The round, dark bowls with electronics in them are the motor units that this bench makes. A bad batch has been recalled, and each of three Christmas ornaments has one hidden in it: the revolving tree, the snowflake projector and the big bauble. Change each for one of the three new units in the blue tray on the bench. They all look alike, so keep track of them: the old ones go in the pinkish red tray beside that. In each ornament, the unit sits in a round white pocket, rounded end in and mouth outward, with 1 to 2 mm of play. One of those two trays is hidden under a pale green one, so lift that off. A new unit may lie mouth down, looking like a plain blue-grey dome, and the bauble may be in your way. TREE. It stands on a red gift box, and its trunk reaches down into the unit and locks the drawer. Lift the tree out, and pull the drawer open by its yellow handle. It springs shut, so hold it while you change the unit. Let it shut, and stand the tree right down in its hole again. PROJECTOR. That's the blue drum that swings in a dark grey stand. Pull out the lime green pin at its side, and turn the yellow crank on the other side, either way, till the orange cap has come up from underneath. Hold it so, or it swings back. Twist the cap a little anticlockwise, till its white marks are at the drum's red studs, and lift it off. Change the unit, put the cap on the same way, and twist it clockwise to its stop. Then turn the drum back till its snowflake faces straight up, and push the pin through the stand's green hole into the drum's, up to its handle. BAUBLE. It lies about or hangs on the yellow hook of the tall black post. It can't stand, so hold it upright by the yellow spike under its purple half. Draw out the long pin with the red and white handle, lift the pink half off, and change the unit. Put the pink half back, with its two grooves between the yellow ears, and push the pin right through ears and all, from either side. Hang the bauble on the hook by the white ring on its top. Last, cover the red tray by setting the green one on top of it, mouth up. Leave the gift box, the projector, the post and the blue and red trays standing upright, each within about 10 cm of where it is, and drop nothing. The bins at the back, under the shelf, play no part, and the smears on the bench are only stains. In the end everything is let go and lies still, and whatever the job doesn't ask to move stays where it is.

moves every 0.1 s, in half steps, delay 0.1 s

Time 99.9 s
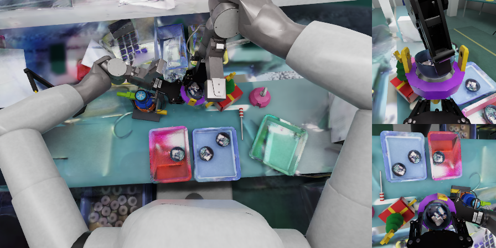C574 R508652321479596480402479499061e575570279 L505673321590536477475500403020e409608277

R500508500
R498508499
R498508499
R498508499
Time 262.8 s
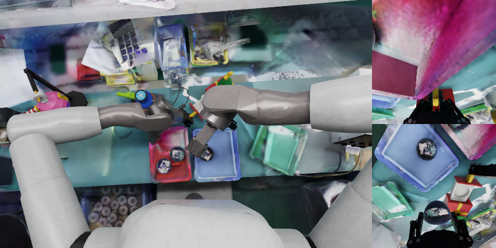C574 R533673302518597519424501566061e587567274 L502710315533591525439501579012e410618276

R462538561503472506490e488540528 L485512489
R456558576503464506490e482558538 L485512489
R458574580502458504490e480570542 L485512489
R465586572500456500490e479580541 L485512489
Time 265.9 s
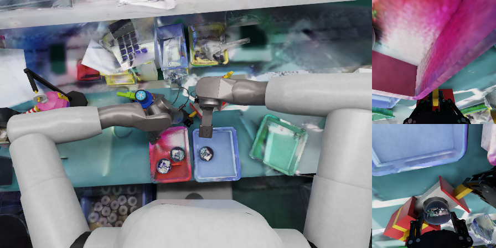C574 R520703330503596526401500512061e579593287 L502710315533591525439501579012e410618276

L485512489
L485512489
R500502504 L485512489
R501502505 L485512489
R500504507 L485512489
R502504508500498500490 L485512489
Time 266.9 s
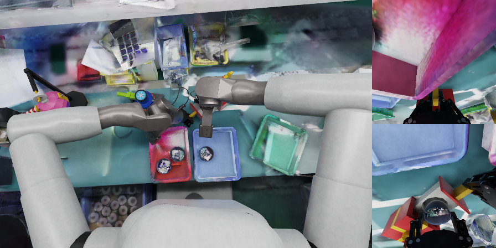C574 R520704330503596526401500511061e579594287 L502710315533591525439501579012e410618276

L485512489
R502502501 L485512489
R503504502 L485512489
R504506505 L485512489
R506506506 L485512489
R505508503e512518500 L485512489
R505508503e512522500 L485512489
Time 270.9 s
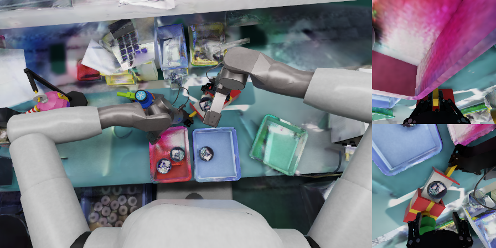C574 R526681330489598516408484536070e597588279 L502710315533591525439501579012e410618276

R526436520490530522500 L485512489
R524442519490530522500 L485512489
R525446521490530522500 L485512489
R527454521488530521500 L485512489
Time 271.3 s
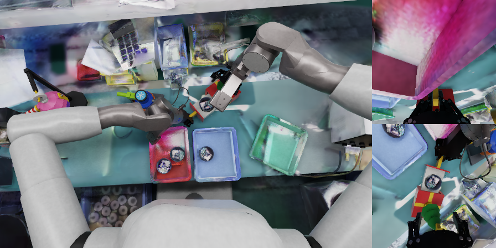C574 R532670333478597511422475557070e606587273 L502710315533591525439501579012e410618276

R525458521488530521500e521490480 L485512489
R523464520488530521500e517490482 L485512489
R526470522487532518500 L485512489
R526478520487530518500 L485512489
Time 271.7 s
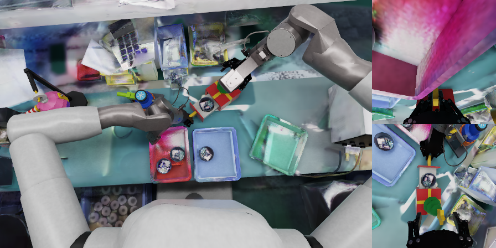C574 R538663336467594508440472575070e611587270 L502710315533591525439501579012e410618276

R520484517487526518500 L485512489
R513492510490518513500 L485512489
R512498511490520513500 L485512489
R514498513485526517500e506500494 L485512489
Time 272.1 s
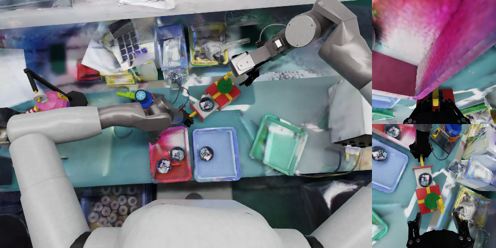C574 R543660339458591506457474587070e614588267 L502710315533591525439501579012e410618276

R517506515483530518500e506502494 L485512489
R519512516484530516500 L485512489
R512520511485528514500 L485512489
R508528509485524514500 L485512489
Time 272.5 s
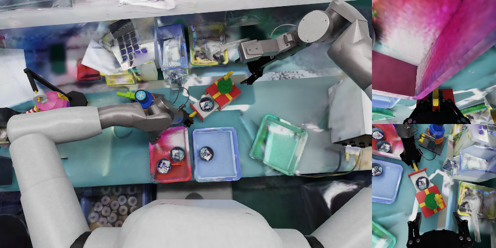C574 R546662341449586505479482596070e615590266 L502710315533591525439501579012e410618276

R503524506489518512500 L485512489
R500524507491516508500 L485512489
R494522506492514509500 L485512489
R495524504492514509500 L485512489
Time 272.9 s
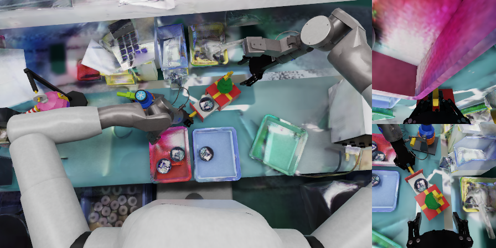C574 R548666342444583505492489599070e616593267 L502710315533591525439501579012e410618276

R495524504492512509500 L485512489
R495518504494510506500 L485512489
R494514503497506505500 L485512489
R489512503498504503500 L485512489
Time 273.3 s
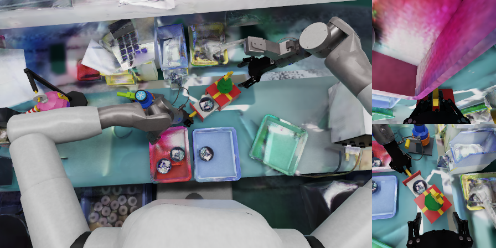C574 R548671343441580505502495600070e616596267 L502710315533591525439501579012e410618276

R489514503498506503500 L485512489
R487512502498504503500 L485512489
R488512500498502503500 L485512489
R489508503498504503500 L485512489
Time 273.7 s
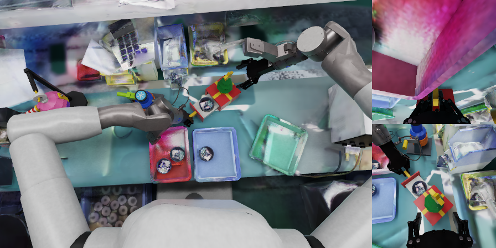C574 R547674343440579505505497600070e616598267 L502710315533591525439501579012e410618276

R489508503 L485512489
R489506503 L485512489
R489506503501502503500 L485512489
R489504503 L485512489
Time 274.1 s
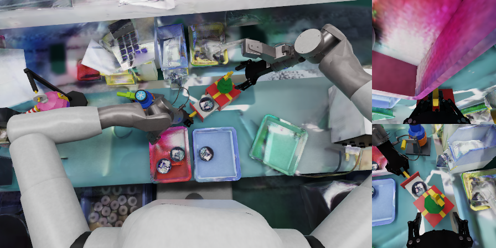C574 R546676343439579506507498600070e616599268 L502710315533591525439501579012e410618276

R490504501498502503500 L485512489
R490504501 L485512489
R492506502501502503500 L485512489
R492504502 L485512489
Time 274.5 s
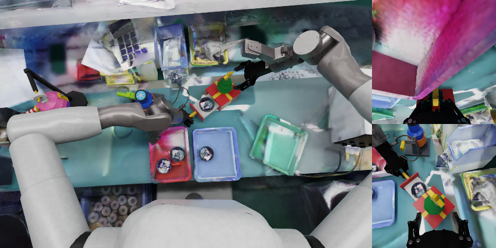C574 R545678343438578506508499600070e615600268 L502710315533591525439501579012e410618276

R490504501499502502500 L485512489
R490504501 L485512489
R492504502501502503500 L485512489
R492504502501504503500 L485512489
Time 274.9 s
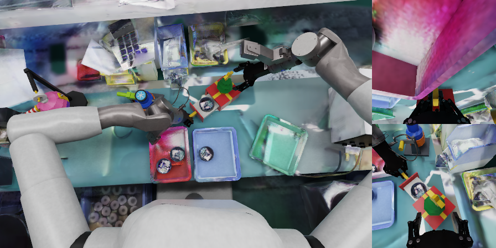C574 R545679343438578506509500600070e615600268 L502710315533591525439501579012e410618276

R490504501 L485512489
R490502501499502502500 L485512489
R492500502 L485512489
R494498503 L485512489
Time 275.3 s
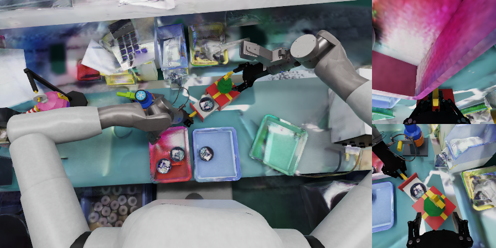C574 R544680343438578507511500599070e615601268 L502710315533591525439501579012e410618276

R494496503 L485512489
R492496502 L485512489
R495498501 L485512489
L485512489
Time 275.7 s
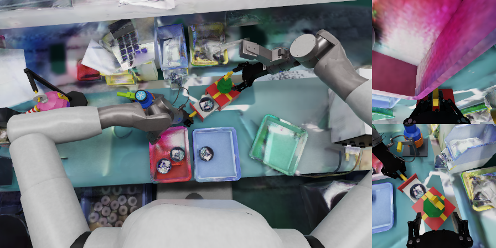C574 R544680343437578507512500599070e615601269 L502710315533591525439501579012e410618276

L485512489
L485512489
L485512489
L485512489
R493504496 L485512489
R487508495 L485512489
R486510492 L485512489
R488508493 L485512489
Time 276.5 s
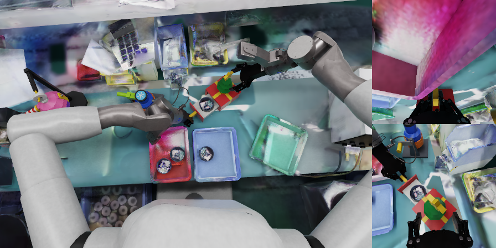C574 R542681343437577507512500599070e615601269 L502710315533591525439501579012e410618276

R489508496 L485512489
R491510499 L485512489
R493510500 L485512489
R495510501 L485512489
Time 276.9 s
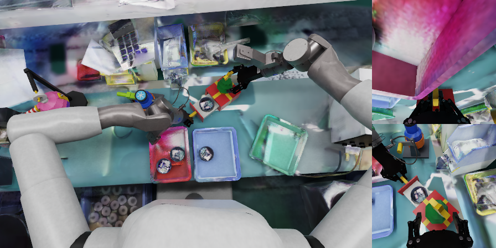C574 R540682342437578507511500599070e614602269 L502710315533591525439501579012e410618276

R495508501 L485512489
R495506501 L485512489
R495506501 L485512489
R496506502 L485512489
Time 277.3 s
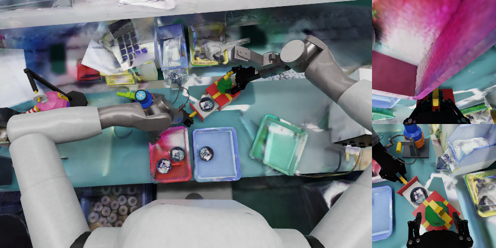C574 R539684342437578507511500599070e614602270 L502710315533591525439501579012e410618276

R496506502 L485512489
R496504502 L485512489
R497504501 L485512489
R497506501 L485512489
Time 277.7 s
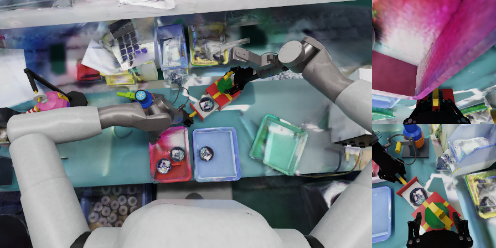C574 R538685342437578507511500599070e613603271 L502710315533591525439501579012e410618276

R496506502 L485512489
R495506501 L485512489
R496504502 L485512489
R497504501 L485512489
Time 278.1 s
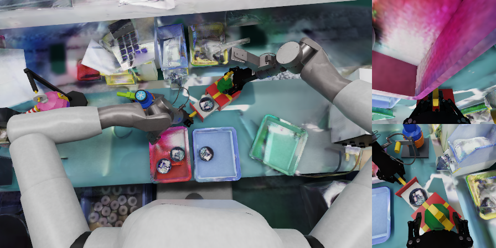C574 R537686342437578507511500599070e612603271 L502710315533591525439501579012e410618276

R497504501 L485512489
R497504501502500501460 L485512489
R499502502502500501460 L485512489
R502500501500500500460 L485512489
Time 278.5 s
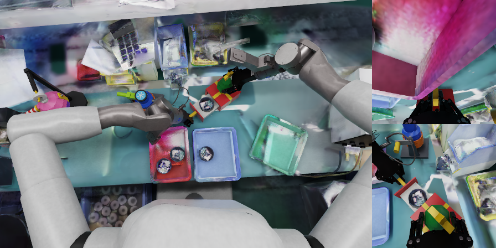C574 R536687343437577507512500599054e612604272 L502710315533591525439501579012e410618276

R503500499500500500460 L485512489
R503500499500500500460 L485512489
R502500501500500500460 L485512489
L485512489
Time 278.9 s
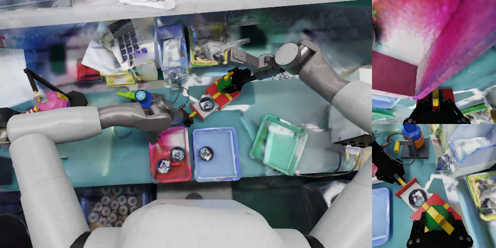C574 R536687342437577507512500599050e612604271 L502710315533591525439501579012e410618276

L485512489
L485512489
L485512489
L485512489
L485512489
L485512489
L485512489
R500486500 L485512489
R500472500 L485512489
R502462501 L485512489
R500460500 L485512489
R499474502 L485512489
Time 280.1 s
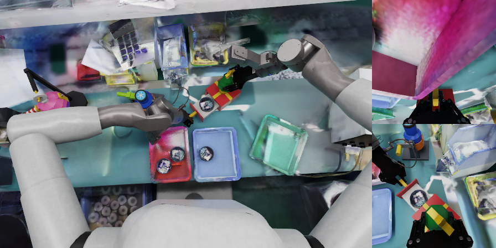C574 R536682342437577507511500599050e613602271 L502710315533591525439501579012e410618276

R497488501 L485512489
L485512489
L485512489
L485512489
L485512489
L485512489
L485512489
L495512497
L504512505
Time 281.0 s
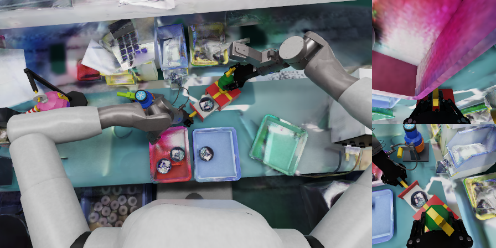C574 R536680343437577507511500599050e613601270 L503710315533591525439501579012e411618276

L508510509
L510510510
L510510510
L502510504
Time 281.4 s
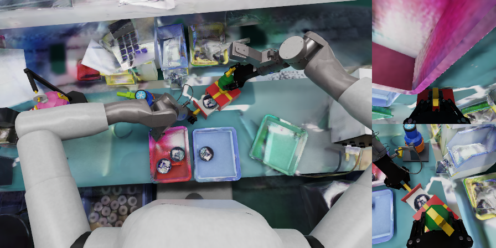C574 R536680343437577507512500599050e613601270 L507710318533591524439501579012e415618279

L504510505
L507510508
L510510510
L508510509
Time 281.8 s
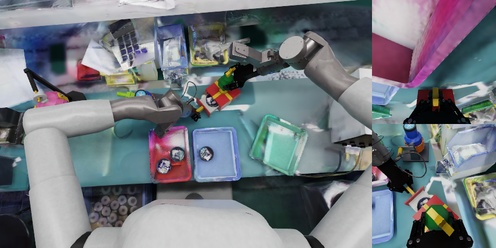C574 R536680343437577507512500599050e613601270 L510710321533591524439501579012e418618281

L507508508
L504508505
L501508503
L501508503
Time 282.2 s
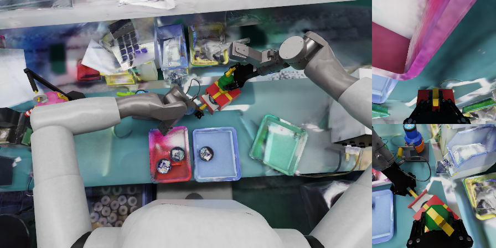C574 R536680343437577507512500599050e613601270 L513710323533591524439501579012e422619282

L502508504
L502508504
L501508503
L499508502
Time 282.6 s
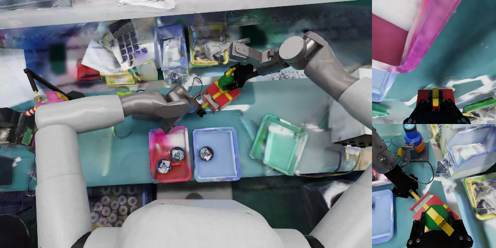C574 R536680343437577507512500599050e613601270 L515710325533591524439501579012e424619283

L497508501
L497508501
L497508501
L497508501
